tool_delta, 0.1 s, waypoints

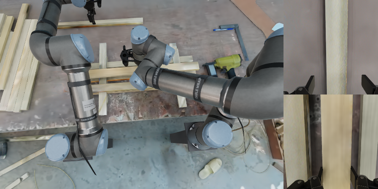R -15 798 408, 0 100 0, -8 0 100, 51. L -353 844 839, 0 100 0, 6 0 -100, 87. Camera 895, -1 95 30, 100 1 0

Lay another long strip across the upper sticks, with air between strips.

R500500507500500500459 L499501520500500498483
